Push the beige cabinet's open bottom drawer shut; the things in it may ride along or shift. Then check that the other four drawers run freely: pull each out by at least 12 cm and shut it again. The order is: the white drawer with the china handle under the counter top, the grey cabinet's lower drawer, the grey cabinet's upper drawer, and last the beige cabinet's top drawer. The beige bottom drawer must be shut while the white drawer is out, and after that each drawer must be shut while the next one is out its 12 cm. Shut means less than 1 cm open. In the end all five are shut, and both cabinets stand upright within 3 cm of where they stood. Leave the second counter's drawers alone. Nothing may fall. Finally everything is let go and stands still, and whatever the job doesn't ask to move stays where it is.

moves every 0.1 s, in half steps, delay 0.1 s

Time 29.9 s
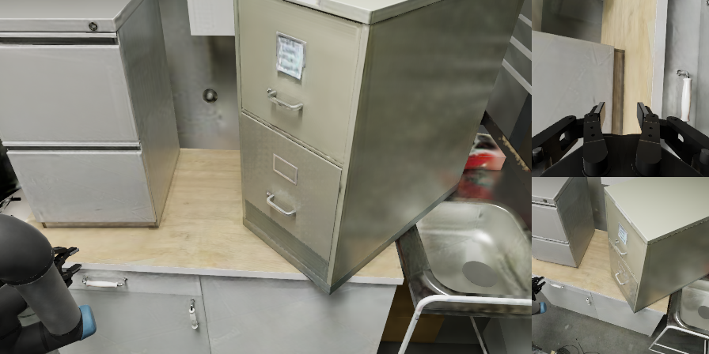C537 R367714451528528592503595470046

R493402537537484501500
R492404548539486501500
R493406552539486499500
R494410556537486501500
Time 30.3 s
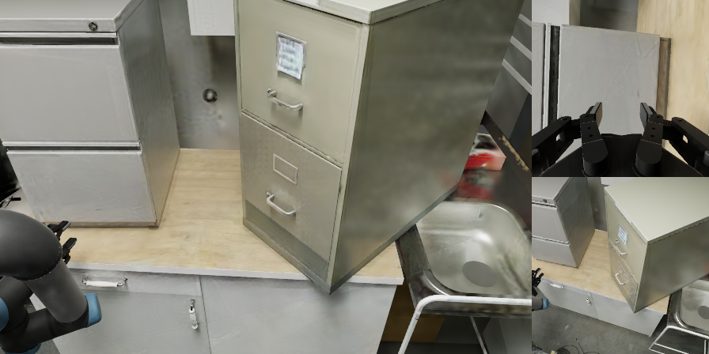C537 R365695459518504598504600495049

R494416556535484500500
R496418559535484500500
R495420561537484499500
R494420565539486499500
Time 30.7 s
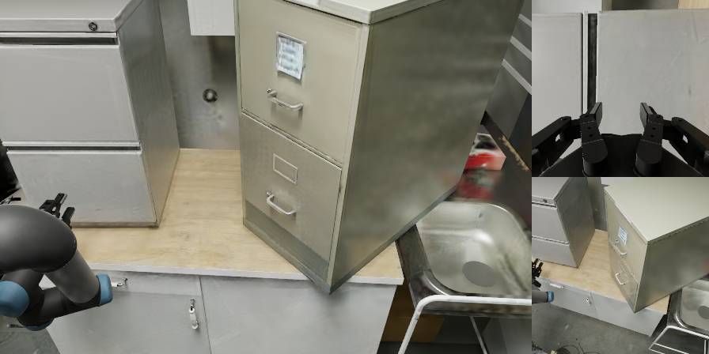C537 R364679470508481598503598519049

R496420567539486501500
R496426565529488501500
R499430564520490501500
R499446553511494499500
